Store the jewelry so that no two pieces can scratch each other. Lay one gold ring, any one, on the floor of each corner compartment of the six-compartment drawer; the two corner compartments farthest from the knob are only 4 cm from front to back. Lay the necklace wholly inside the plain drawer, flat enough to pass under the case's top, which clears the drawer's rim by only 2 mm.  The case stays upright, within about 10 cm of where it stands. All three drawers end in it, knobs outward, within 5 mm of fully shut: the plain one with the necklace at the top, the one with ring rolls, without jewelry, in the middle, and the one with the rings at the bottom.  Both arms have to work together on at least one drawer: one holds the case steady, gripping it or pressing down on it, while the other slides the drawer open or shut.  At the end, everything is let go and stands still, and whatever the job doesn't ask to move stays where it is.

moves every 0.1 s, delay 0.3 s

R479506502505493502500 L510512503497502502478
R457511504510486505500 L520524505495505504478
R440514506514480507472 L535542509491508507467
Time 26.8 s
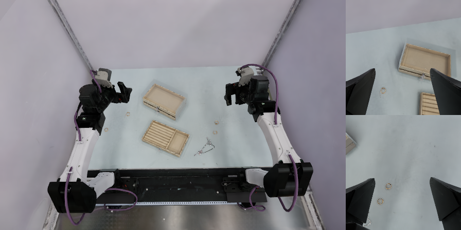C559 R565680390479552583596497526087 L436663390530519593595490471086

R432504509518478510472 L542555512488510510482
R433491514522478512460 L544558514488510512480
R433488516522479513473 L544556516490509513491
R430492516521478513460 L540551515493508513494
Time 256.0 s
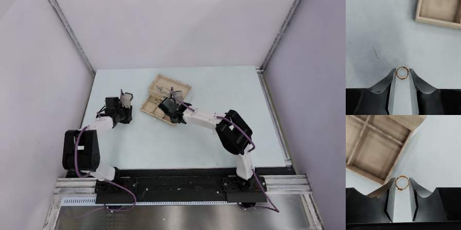C559 R497723385506575566600490502021 L432728388523575562594499466020

R482475528511505511490 L549467545511521497490
R481472527512504512490 L548467546512520497490
R480472525512504512490 L538472545512514497490
R479472525512504512490 L528477543512509497490
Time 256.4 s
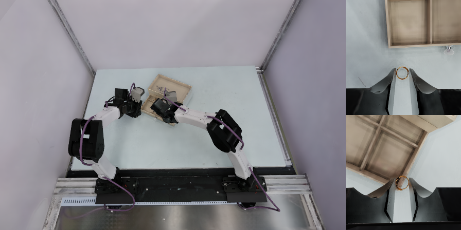C559 R493726386509575565599488500021 L445726396536576554585497447020

R479472525512503512490 L517479536511505497490
R479472525512503512490 L513478533511503497490
R481474523511503511490 L511473530512502496490
R484480519509502510490 L511469530513502496490
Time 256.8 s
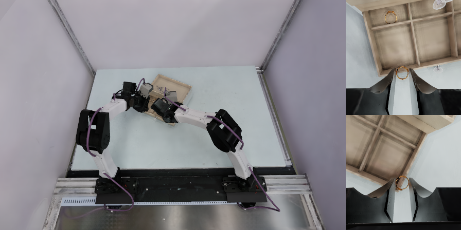C559 R493726386510575565599488499021 L454727402543576549578496437020

R489487513506502507490 L511468529513502496490
R493494507503501504490 L511468528513502496490
R496497503 L511469528513502496490
R497499501 L511470528513502496490
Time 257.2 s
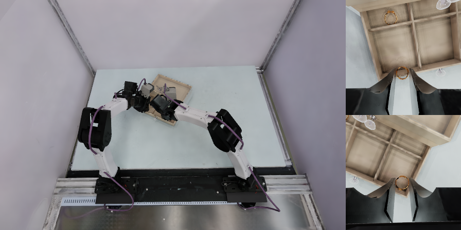C559 R490720391506571571600496496021 L454729403543577547578496437020

R499502499 L510472526513502496490
R500502498 L507479520510502497490
R500502498 L504488512507501498490
R500502498 L502493506504501499490
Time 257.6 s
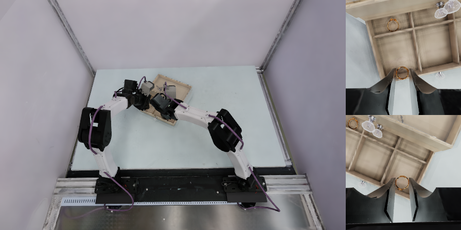C559 R488719393504569572600499495021 L456724407545574551577498436020

R500502498 L501496503
R500502498
R501502498
R501501498
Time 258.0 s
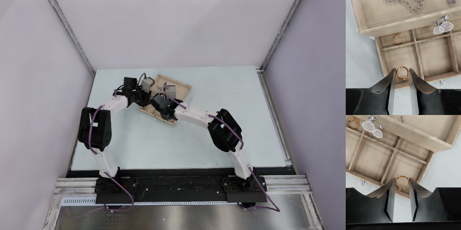C559 R488719393504569572600499495021 L457721410546570554576500435020

R501501498
R502513500498500498490 L500511501497500501490
R503524502497500496490 L500522502495500501490
R504533503495501495490 L500529502493500502490
R504536505495501495490 L500534501492500502490
R503528506496501496490 L500529499493500502490
R502518505498501498490 L500522500495500501490
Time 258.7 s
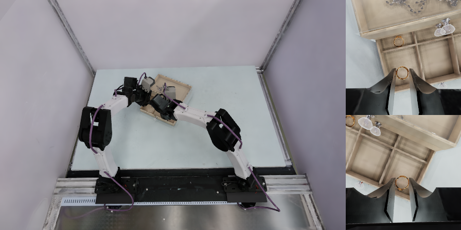C559 R488723392506570571600496495021 L457723411547570554576500435020

R501512504499500499490 L500518500496500501490
R500511503499500499490 L500517501496500501490
R500508503 L500514500496500501490
R500506504 L500510500
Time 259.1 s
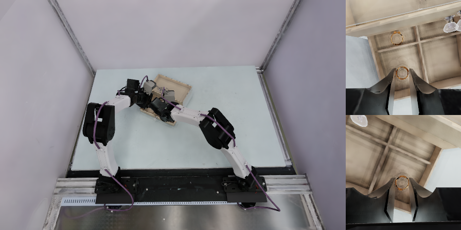C559 R489732393511573568599491494021 L457731411546574549576497435020

R500502503 L500506499
R500499503 L500505498
R500499504500500501514 L500506497498499500514
R500499504500500501506 L499508496497500501507
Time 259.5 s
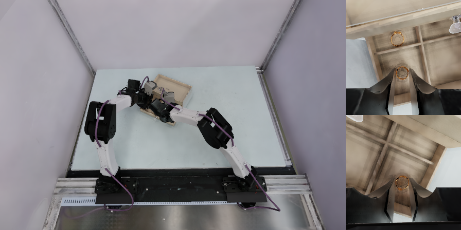C559 R490735393512573567599489494021 L458733412545575548576496435020

R499499503500500501505 L499507496497499501506
L499507496
L499504497
L499502497
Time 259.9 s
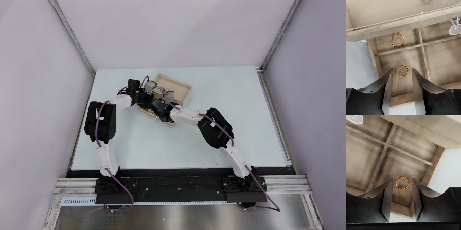C559 R490735394512573567599489494028 L458733412545575548576496435028

L498501498
R499501500500499500507 L498501498499499500507
R499500500500499501507 L498501499500499500507
R499500499500499500505 L498500499500499500505
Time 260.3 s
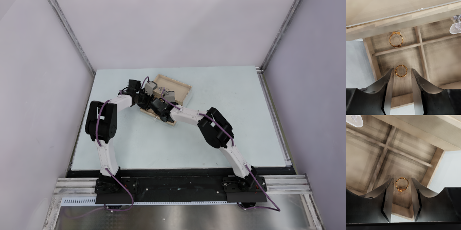C559 R490735394512573567599489494026 L458735412545576547576495435026

hold
R501501498
R501500498
R501501498
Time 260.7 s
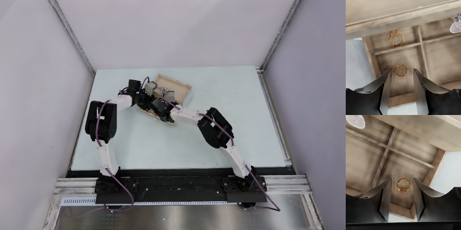C559 R489735395511573567599490494033 L458735411545576547576495435033

R501501498
R500492497500500501500 L496487494503500499500
R499484495502499502500 L494473488505499499500
R495476488502498503500 L487462473508498498500
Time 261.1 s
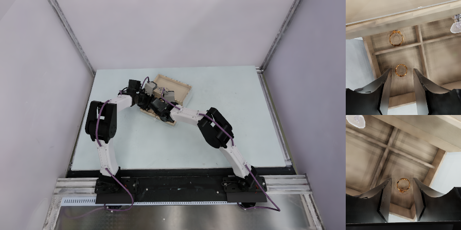C559 R489735394511573567599490494033 L458735411545576547576495435033

R492468482503496504500 L483449466512496497500
R489458476504494506500 L480461453515492495513
R486453470505492507500 L478478448516489493513
R500451473505491508500 L479495446517487492515
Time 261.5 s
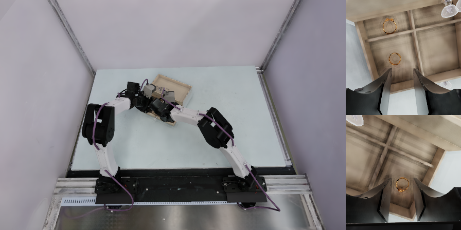C559 R490735394511573567599490494033 L456732404545576547576495436033

R515452479505491509500 L481500451518486490507
R529454485505491509500 L485493466520487490505
R533453491505491511500 L488487477521488490500
R535456494506490511500 L491483492519491492500
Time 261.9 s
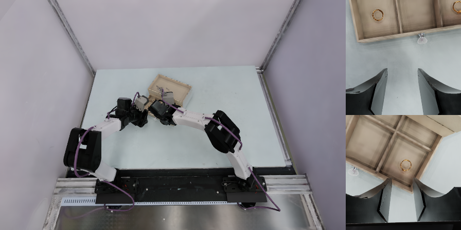C559 R488725385503572569600494502033 L450728381544569558581497442049

R537462493507489511500 L493485498515493494500
R538470490508488509505 L495487505510495496500
R538475489509488509505 L496490508507496498500
R539482490510488508505 L496492509505497499500
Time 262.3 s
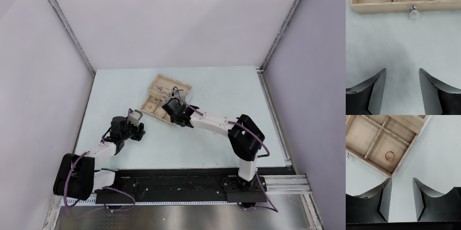C559 R500713381492570571600502510033 L447729369543557570586498449051

R539487491510488507500 L496494507504497499500
R538495491511488505500 L497495506504498499500
R536500491511488504500 L497495505503498499500
R534507491510489502500 L497496505503499500500
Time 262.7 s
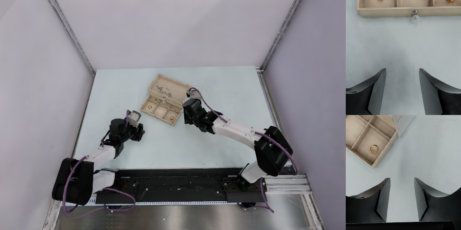C559 R516709377482565574598507518038 L447728369542553574587499451051

R534511492509490501500 L498497503
R531516494508491500500 L499498502
R529521494507492499500
R525523495505493498500
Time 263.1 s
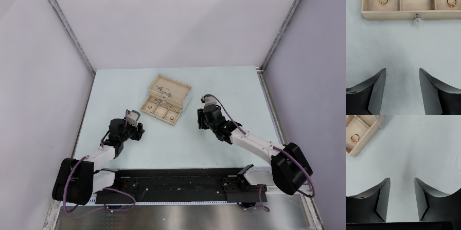C559 R531712373476561576596507526038 L446727370541551576588500452051

R524524495504493498500
R519518498505494499500
R516514499505494499500
R508506501506495500500
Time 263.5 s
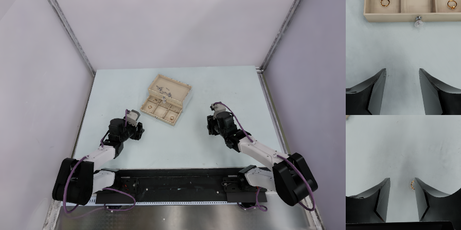C559 R545723369476562575596502529038 L446726371541550576588500453051

R503501503506495501500
R499498503505496502500
R498496503504497502500
R497496502504498502500
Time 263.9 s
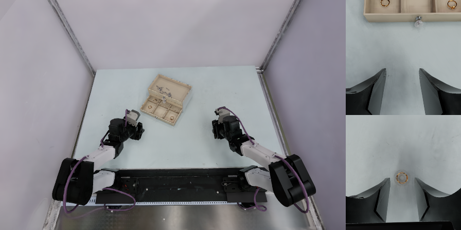C559 R550728368476562575595499531038 L446726371541550576588500453051

R497497502503498502500
R497497501503499502500
R497497501503499502500
R498497501
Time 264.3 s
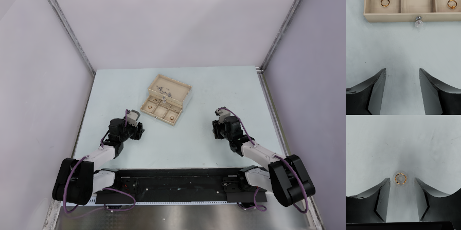C559 R550728368475561575594499533038 L446726371541550576588500452051

R498497501
R498497501
hold
hold
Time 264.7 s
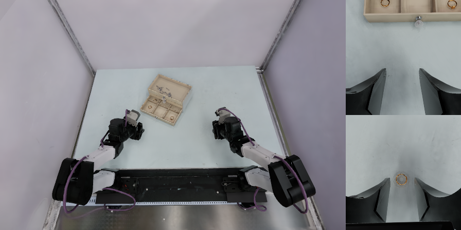C559 R550728368473559576594499534038 L446726371541550576588500452051

hold
hold
R500513499494500498500
R499524499489500497500
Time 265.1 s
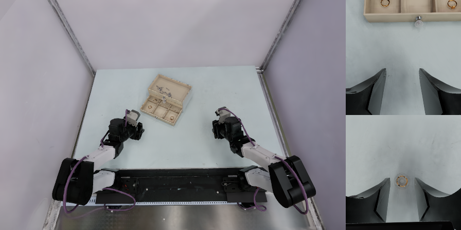C559 R550727369473558577594499534038 L446726371541550576588500452051

R499527499488500496500
R498521502490500497500
R497506507496500499500
R497499510498501500500
R497501508497501499500
R498503506497500499500
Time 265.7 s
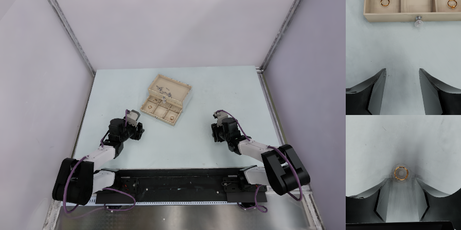C559 R550737366476568569594499534038 L446726371541550576588500452051

R499503504497500499500
R500503502497501499500
R499503501497500499500
R499503501497500499500
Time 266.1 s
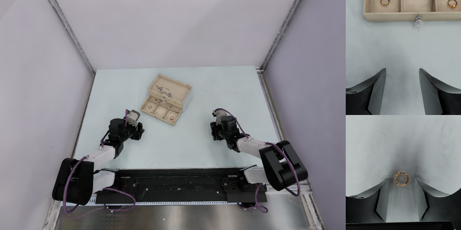C559 R550737368476569568594499534038 L446726371541550576588500452051

R500503501497501499500
R500503500497501499500
R501503500497501499500
R502503498497501499500
R502503497
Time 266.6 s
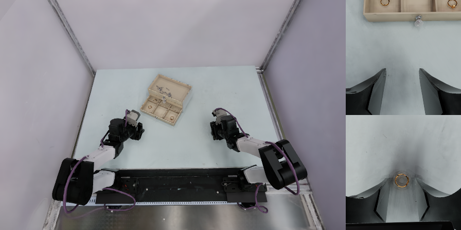C559 R549737369475569568594500534038 L446726371541550576588500452051

R501503497
R501503497
R501503497
R501503497
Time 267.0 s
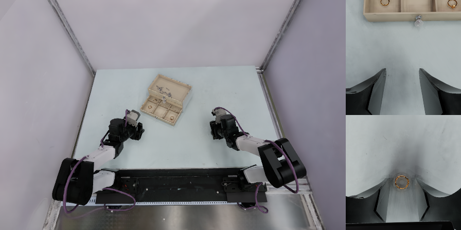C559 R549737369476570568594500534038 L446726371541550576588500452051

R501503497
R501503497499500499462
R501503497499500499462
R501503497499500500475
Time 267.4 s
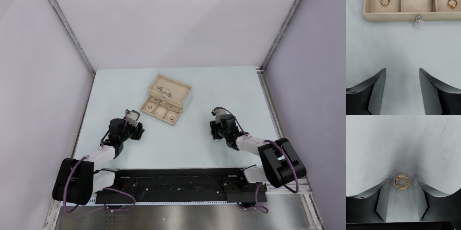C559 R549737369476570567594500534038 L446726371541550576588500452051

R501503497499500500481
R501503497499500500481
R501503497499500500481
R501503497
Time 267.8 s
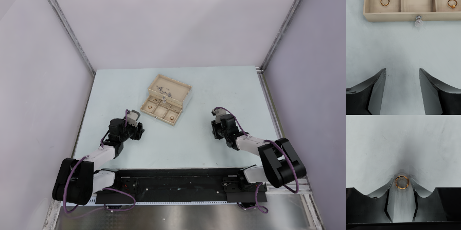C559 R549737369476570568594500534020 L446726371541550576588500452051

R501503497
R501503497
R501503497
R501503497
R501503497
R501503497
R501502497
R501503497
R501503497
R501503497
R501503497
R501503497
R501496498501500500490
R501489498504500501490
R501478498509500503490
R500467500513500504490
R500459505517501506490
R499452511519503507490
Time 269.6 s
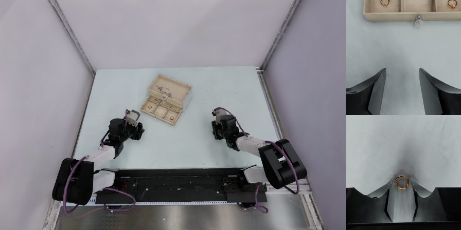C559 R550737368476570568594500534020 L446726371541550576588500452051

R494452511515508509490
R489454509510511509490
R482454510506514510490
R477448514506515511490
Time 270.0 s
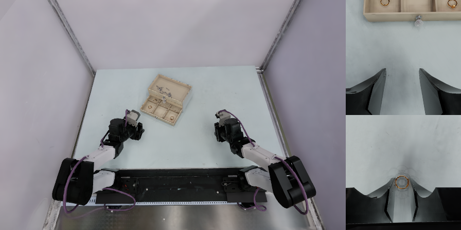C559 R551730365474563573595501533020 L446726371541550576588500452051

R474441521507516511490
R474442522507517511490
R472448522505517508490
R471456521503518507490
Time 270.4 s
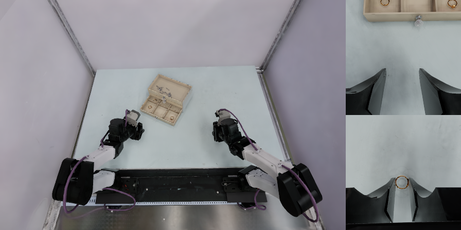C559 R546724363477563574597507524020 L446726371541550576588500452051

R469461523502519505490
R469462525502520504490
R466465528503521503490
R464467530504521502490
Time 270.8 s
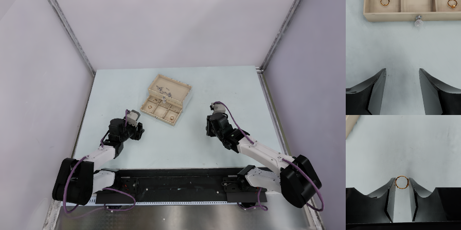C559 R537716365483565574599511513020 L446726371541550576588500452051

R461473531505521500490
R460477532506521499490
R458481535508521499490
R457484536510521499490
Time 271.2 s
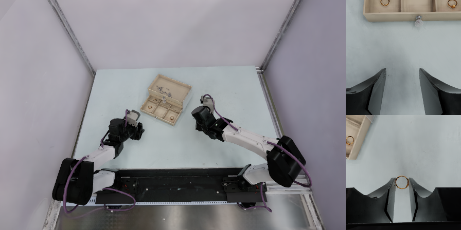C559 R525713370495569572600509498020 L446726371541550576588500452051

R458488537513520498490
R459491537514519498490
R459494536515517497490
R457494537514516498490
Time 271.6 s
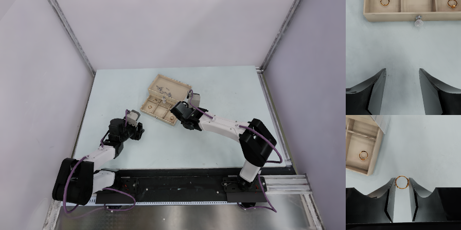C559 R511714377511570570598504482020 L446726371541550576588500452051

R465493536513513499490
R473491535512510501490
R489489531510507501490
R495485531510506502490
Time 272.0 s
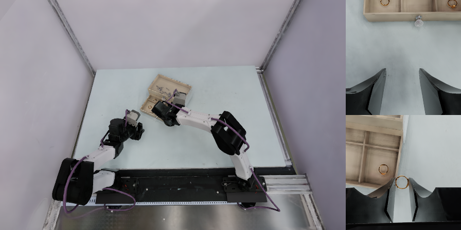C559 R497721386524566572595500469020 L446726371541550576588500452051

R497483529510505502490
R500483529510505502490
R500482526509505502490
R499481523509504502490
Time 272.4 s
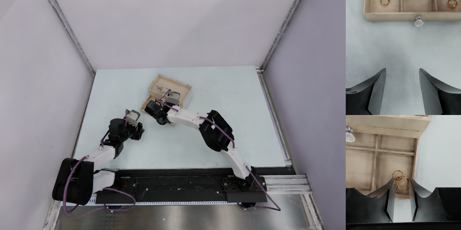C559 R492725391528564571593500464020 L446726371541550576588500452051

R496478520509503503490
R497477518509503502490
R497477517509503502490
R497477517509502502490
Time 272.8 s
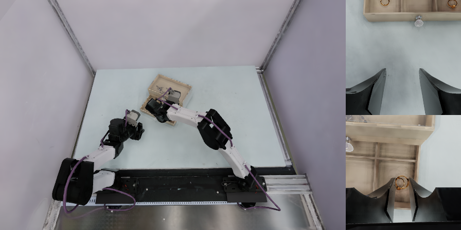C559 R493727393530564571592499462020 L446726371541550576588500452051

R498478516509502502490
R498478516509502502490
R498479515509502502490
R497482512507501503490
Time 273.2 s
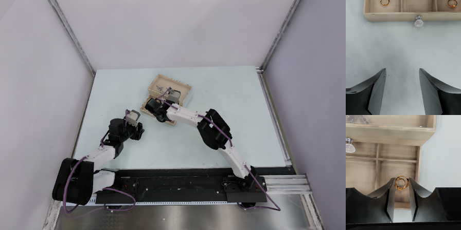C559 R493726394530564571592500461020 L446726371541550576588500452051

R497488507505501502490
R498493503
R498494501
R498496499
